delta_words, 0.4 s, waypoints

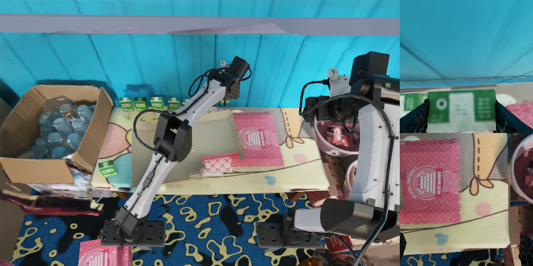R 363 536 421, 2 88 47, 100 0 -3, 94. L 112 708 677, 5 77 63, 100 -1 -7, 49. Camera 854, 1 83 55, 100 -1 0

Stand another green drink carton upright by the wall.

R right 0 open 1 L left 11 down 43 away 8 ccw 2 tipleft 1 close 7
